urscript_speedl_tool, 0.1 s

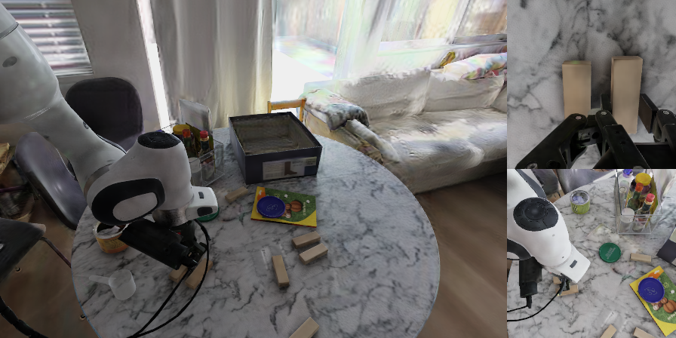R -158 577 423, 0 100 0, -88 0 47, 34. Camera 592, 1 58 82, 100 -1 0

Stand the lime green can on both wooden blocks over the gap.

speedl(in_tool([-0.014, 0.052, -0.091, 0.00, 0.00, 0.00]), a=5)
rq_move(160)
